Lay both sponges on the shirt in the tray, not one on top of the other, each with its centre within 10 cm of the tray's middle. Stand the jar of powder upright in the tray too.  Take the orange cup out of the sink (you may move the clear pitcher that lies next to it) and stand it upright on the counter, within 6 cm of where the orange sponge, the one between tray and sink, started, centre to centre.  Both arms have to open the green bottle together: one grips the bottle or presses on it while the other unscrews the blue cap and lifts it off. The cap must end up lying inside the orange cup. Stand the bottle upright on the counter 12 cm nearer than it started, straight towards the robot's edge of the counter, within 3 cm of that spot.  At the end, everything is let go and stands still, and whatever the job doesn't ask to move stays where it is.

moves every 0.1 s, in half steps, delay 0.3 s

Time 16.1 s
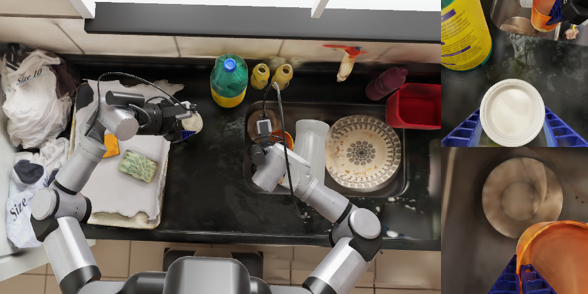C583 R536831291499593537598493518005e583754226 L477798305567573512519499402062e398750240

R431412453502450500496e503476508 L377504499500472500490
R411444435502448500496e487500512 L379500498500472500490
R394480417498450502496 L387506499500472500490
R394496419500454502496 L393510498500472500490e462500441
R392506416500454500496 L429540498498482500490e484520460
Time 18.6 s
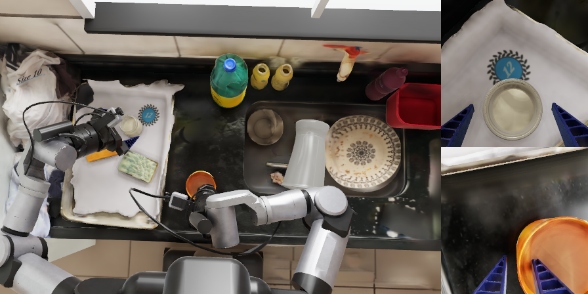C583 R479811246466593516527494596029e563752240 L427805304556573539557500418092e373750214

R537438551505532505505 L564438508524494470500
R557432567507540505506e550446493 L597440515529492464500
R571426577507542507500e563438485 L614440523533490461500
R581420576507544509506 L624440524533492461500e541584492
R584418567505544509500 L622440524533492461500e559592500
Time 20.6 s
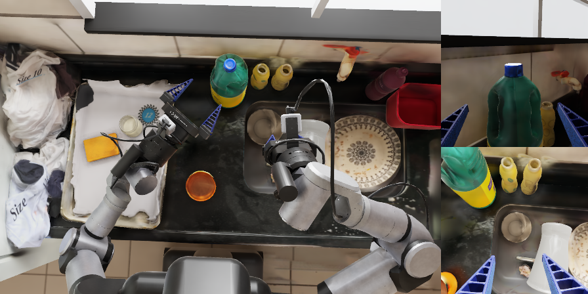C583 R538753288495582558600500508053e595713223 L489759318566479572574500433103e406782214

L519502522
L540502543
L558500559
L564504568
L554512555
L538520539e512456557
L526528529
L521528523
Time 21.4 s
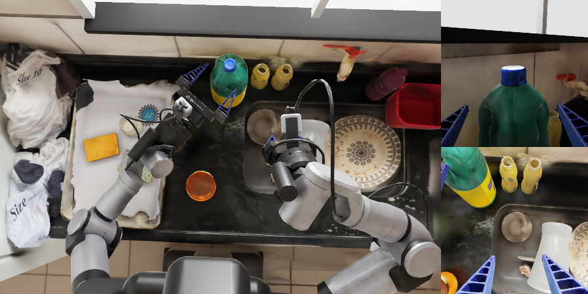C583 R538753288495582557600500508053e595713223 L501760330566478572574499433103e413776226

L512518513500500502460
L505506503500500502460
L500500500500500502460
L500500500500500502460
L498500500502500500460
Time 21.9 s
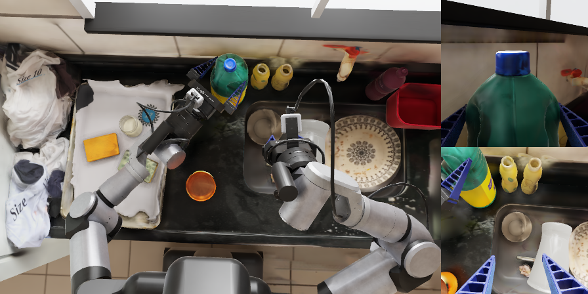C583 R538753288495582557600500508053e595713223 L506765336566479572574499432100e415769235

hold
hold
hold
hold
L500488498500502502490
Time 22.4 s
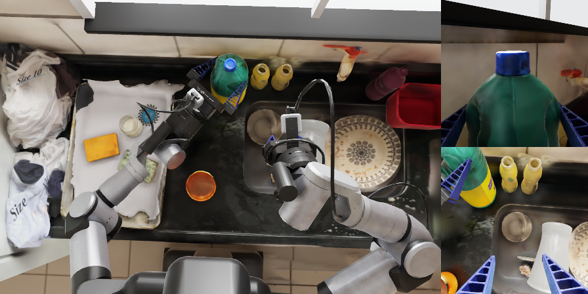C583 R538753288495582557600500508053e595713223 L506765336566479572574499432100e415769236

L499474494500506502490
R475490511494506501500 L498472468500510498490
R451478525490510499500e442474560 L498472442501514496490
R419464541486516500500e398456584 L502474423503516494490
R402454552482522500500 L499476419503516495490
R386466550480524501500 L501478415503516494490
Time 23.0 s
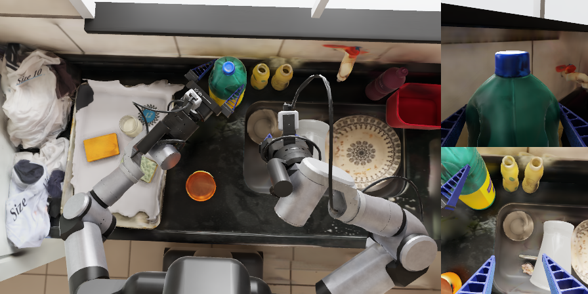C583 R535752289496583555600501506053e589712228 L505765332570482569570501429100e410768235

R383480546480526501500 L500476413503516494490
R411498530484520498500e376460525 L500484427501514496490
R440506518490516499500e416466505 L500486441501512494490
R475504511496510499500 L500494468503506494490
R492502503 L502502486503502495490
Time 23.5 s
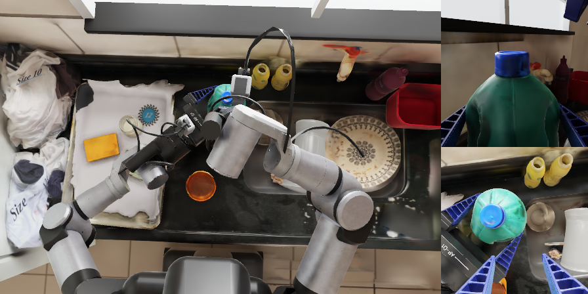C583 R507745300504592540599501487053e557703246 L505765312579482559560501420100e398767228

L501500496
Re505488495
Re505488495
R505496503
hold
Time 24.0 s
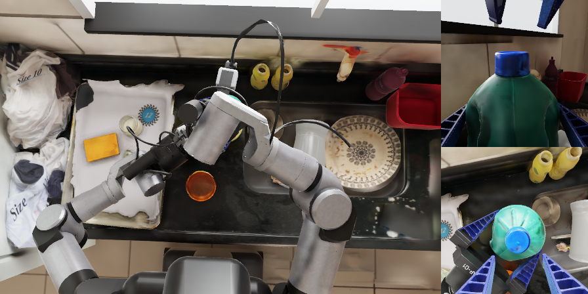C583 R501746302507593536598500482053e547699247 L504765306580480556557501418100e395766227

hold
hold
hold
hold
hold
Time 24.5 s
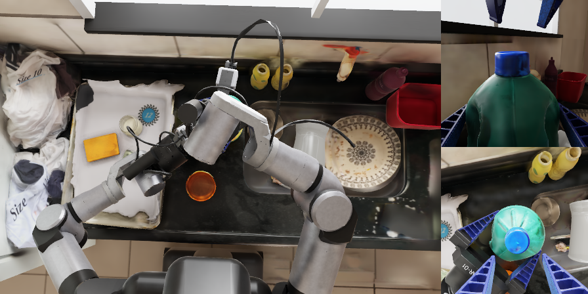C583 R502746302507593537598500482053e547698246 L504765306580480556557501418100e395766227

hold
R501520508
R502538514
R504546516
R502542514
R501526508500498500460e506498499
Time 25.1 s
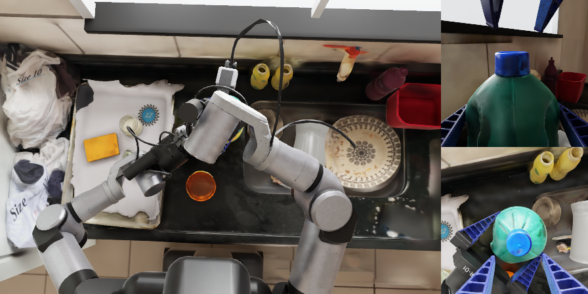C583 R502748303507593537598500482053e547698247 L504765306580480556557500418100e395766227

R500510502500498500460e503490495
R502498502502500498460
R498498500502500500467
R498498500502500500467
R498498500500500500467
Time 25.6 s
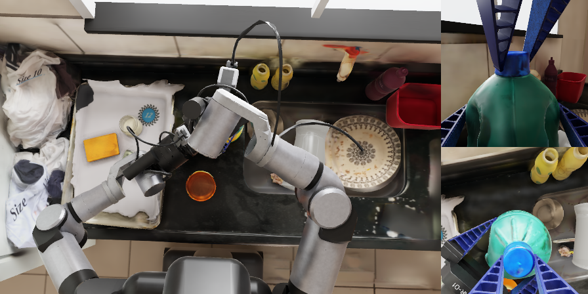C583 R502755305507593536598500482034e549700247 L504765306580480556557500418100e395766227

R498498500500484500490
R498498500500470502490
R498496500500454502490
R496496501500442500490
R496496501500438502490
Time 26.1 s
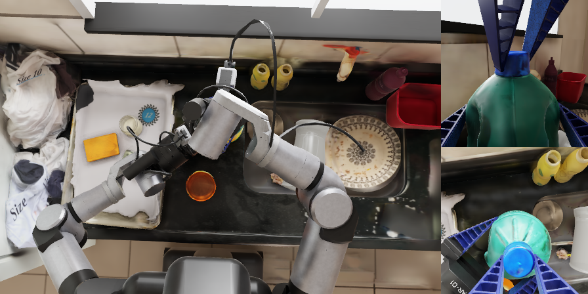C583 R502755305504593537599499490033e550700247 L504765306580480556557500418100e395766227

R496496501501438504490
R496496501500438502490
R496496501500438502490
R496494501501440504490
R496494501501440504490
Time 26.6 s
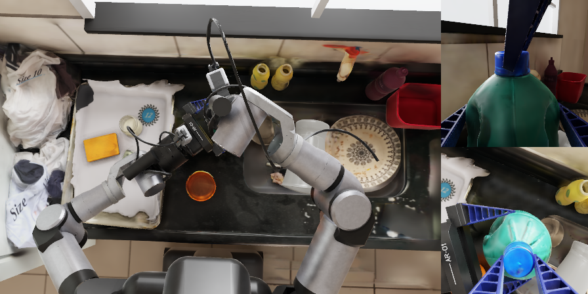C583 R502755305485593533590499544033e558703246 L504765306580479556557500418100e395766227

R496494499500440502490
R496492499498440502490
R496492499498440502490
R496496499498440502490
R496496499498444502490
